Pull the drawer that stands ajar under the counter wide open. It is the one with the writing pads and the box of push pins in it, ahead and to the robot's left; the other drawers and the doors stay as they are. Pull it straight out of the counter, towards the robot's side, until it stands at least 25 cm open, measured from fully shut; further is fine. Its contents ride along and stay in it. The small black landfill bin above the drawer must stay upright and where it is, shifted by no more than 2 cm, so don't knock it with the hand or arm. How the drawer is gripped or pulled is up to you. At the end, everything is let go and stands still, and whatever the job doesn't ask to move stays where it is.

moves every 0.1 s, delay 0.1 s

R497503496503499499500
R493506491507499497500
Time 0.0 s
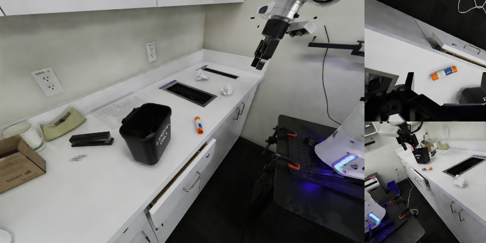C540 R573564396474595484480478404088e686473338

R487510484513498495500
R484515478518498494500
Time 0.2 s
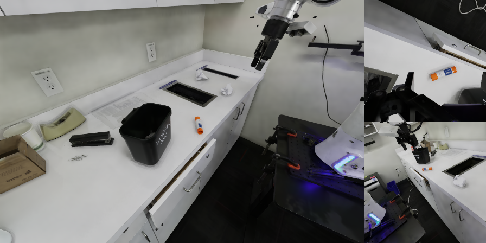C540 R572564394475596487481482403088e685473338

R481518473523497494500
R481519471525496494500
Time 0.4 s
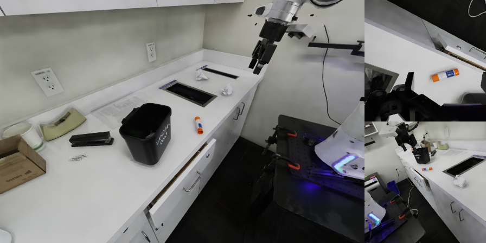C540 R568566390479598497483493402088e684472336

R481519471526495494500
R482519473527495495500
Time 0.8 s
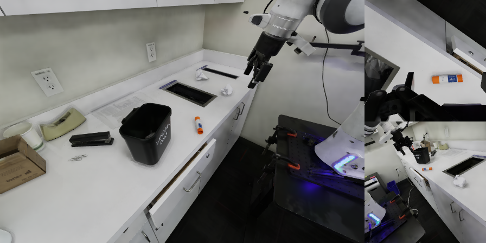C540 R561571379485596522490521403088e680472331

R483523477526493496493
R481525477525492496493
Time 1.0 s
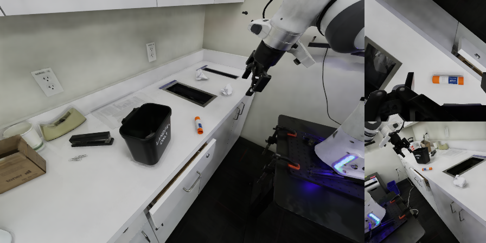C540 R559574374486593535495534406086e677471328

R481529477524491496487
R480532477522491497492
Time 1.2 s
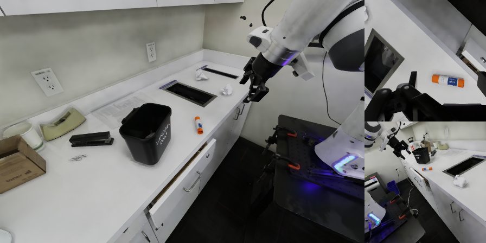C540 R556578370486588546501547412078e672471326

R483526483516493498495
R481526483513492498492
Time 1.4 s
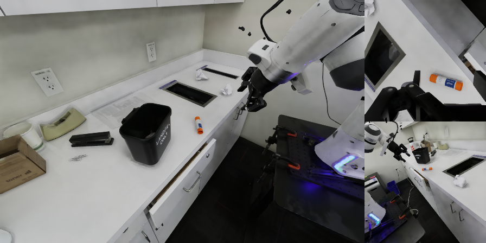C540 R555583365485582555506556417072e668471325

R479527483512491497492
R479528483512491497493
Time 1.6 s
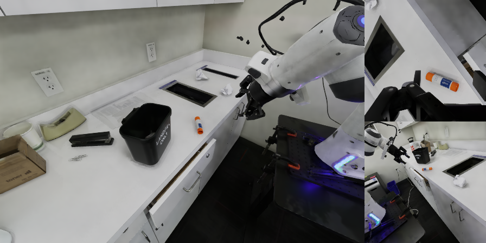C540 R552588362483578560513563423064e661470325

R478532480510490497492
R477533478509489497492
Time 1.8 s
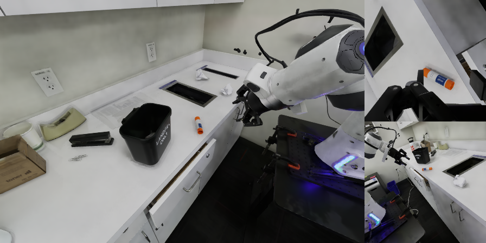C540 R550591359481575563517566427062e656470327

R475534477509488497495
R480526484506492498500
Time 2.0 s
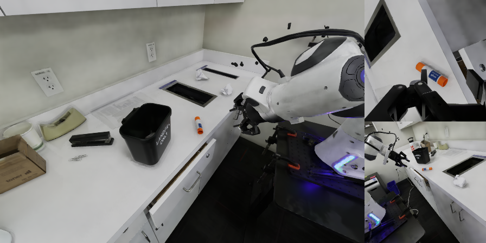C540 R548596355477572566524570432056e649470331

R479528482504493498492
R477529482504492499492
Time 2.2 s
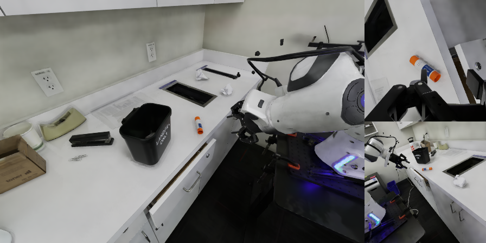C540 R545600352475571566528571435054e642471335

R475533478504490499494
R480529481503492499500
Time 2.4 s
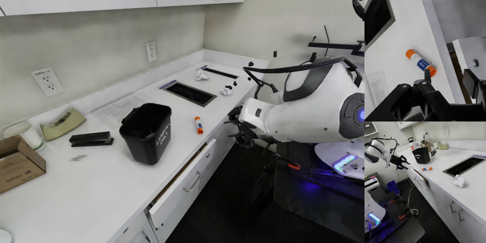C540 R542605349470569566533572439048e634473341

R481532479502493499492
R481533477503492499492
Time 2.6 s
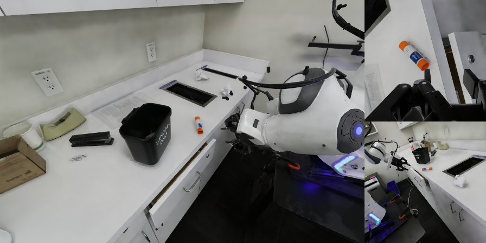C540 R540609346468569565536573442043e627475345

R479536475504491500494
R483530481503494500500
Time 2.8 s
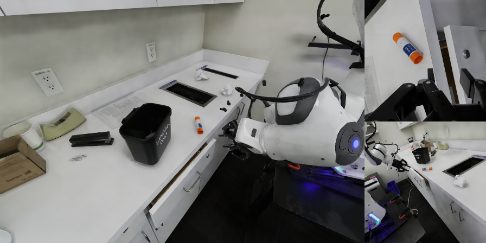C540 R537614342465568565540573445040e620479348

R484533481503494500492
R482535481504494500492
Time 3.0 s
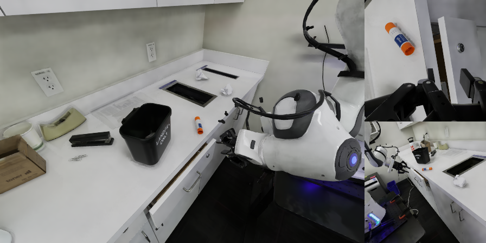C540 R536619339463567564542574447035e615482349

R481538479505493501493
R485532483504495501500
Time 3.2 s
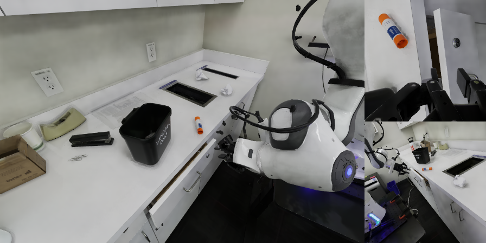C540 R534622336461566564544574450032e610486350

R485534483504496501500
R483535484504496501500
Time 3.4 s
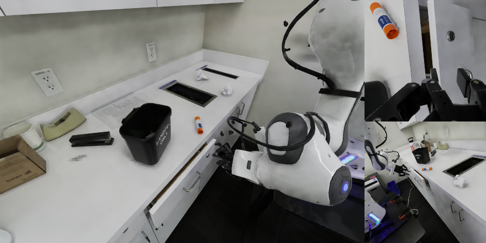C540 R533628333460566564546575452032e605490349

R480538482505496501500
R484532486504497501500
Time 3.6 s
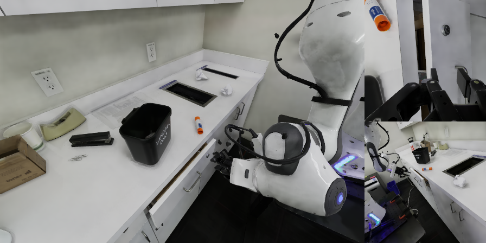C540 R530634330458564564548576455032e599496348

R482534486504498501500
R480534488504499501500
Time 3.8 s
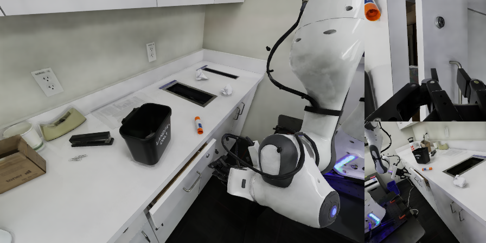C540 R529638328457564564549576457032e596500347

R478533489504500502500
R479531490504500502500
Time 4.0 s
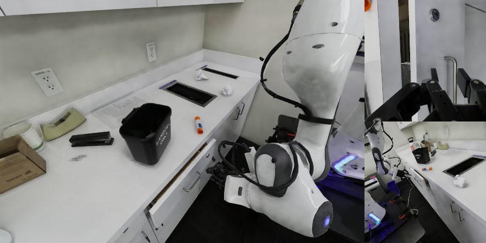C540 R526642326457563564549576458032e592505346

R484522494503500502500
R486518496503500502500
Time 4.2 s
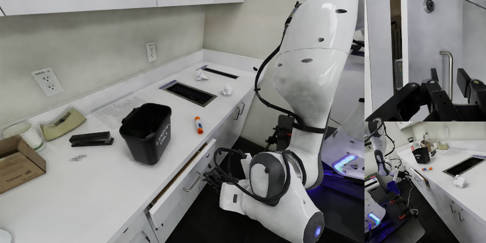C540 R524647324457563565549576459032e589509344

R487514499503501502500
R487512500503501502500
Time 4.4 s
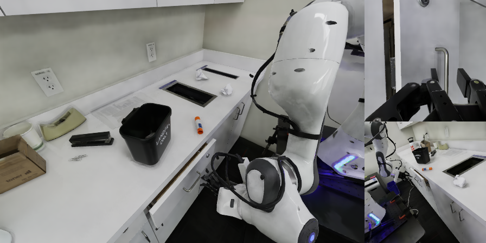C540 R523650324458563566549577458032e587513343

R488510500503500502500
R489509500504500502500
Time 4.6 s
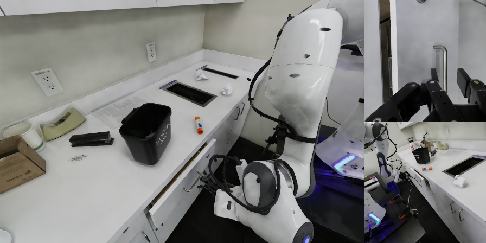C540 R522651323458562566549577458032e586514342

R490508500504500501500
R491507500504500501500
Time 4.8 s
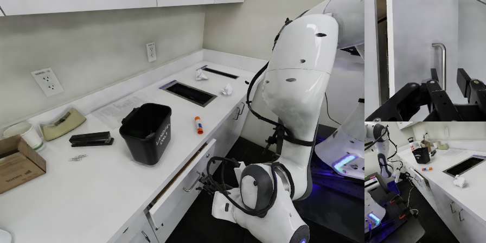C540 R521653323458562566548577459032e585516342

R491507500503499501500
R492505501503499501500
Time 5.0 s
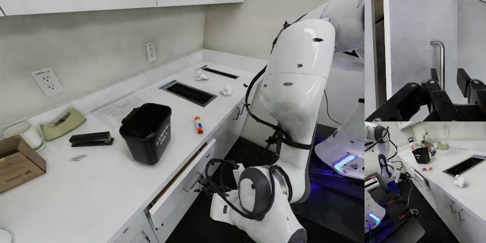C540 R520654323458562567548577459032e585518341

R493503502503499501500
R495500503503499501500
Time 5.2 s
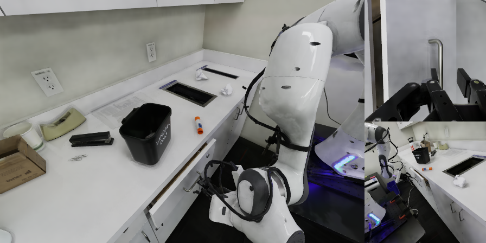C540 R519655322458562567548577459032e584519341

R496498503503499501500
R496497503503499501500
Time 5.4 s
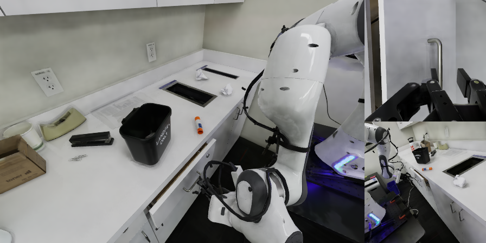C540 R519656322459562567548577458032e584519341

R497497503503499501500
R497498502503499500500
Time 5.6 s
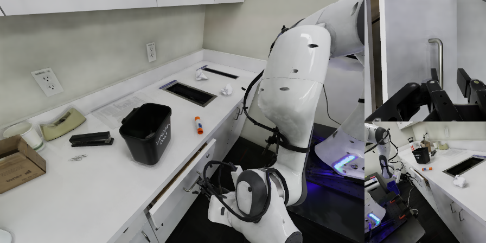C540 R519655323458561568547578459032e584519340

R498499501
hold
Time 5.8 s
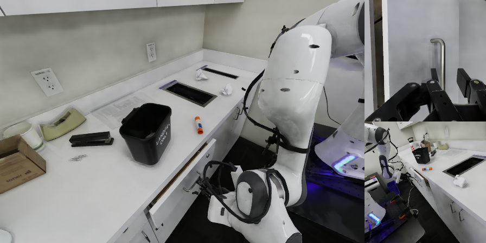C540 R518655323458560568547579461032e584520340

hold
hold
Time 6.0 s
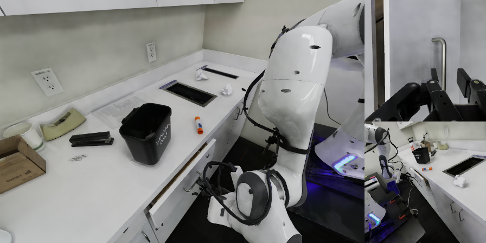C540 R518655323457559568548579461032e584520339

hold
hold
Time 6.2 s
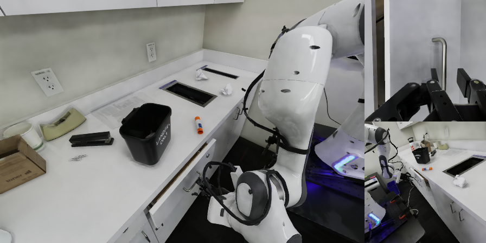C540 R518655323457559568548579461032e584520339

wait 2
R496504502
R492508504500499500500
R489511505
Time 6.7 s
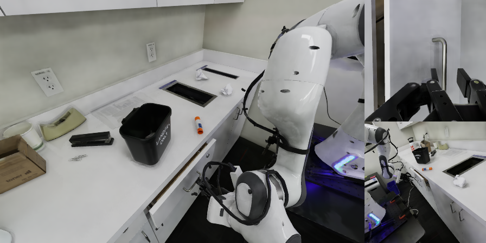C540 R517655324458559569548579462032e584520340

R491510503
R491510502
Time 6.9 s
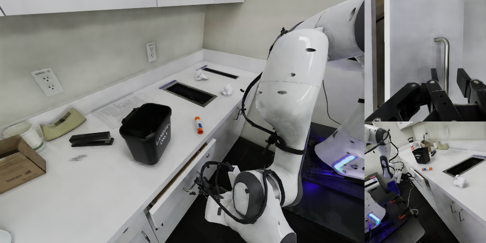C540 R516657325457558569548579462032e583522340

R492509501
R492508501
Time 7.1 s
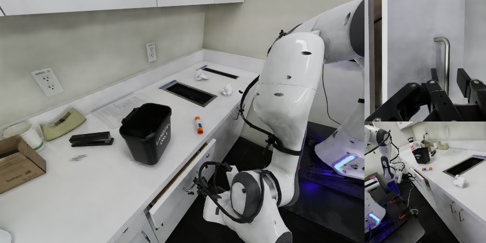C540 R515658326457558569548579463032e583523340

R492509501
R493508500
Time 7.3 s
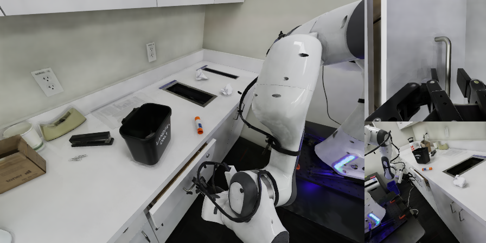C540 R514658327457558570548580463032e582524340

R494508499
R494507498
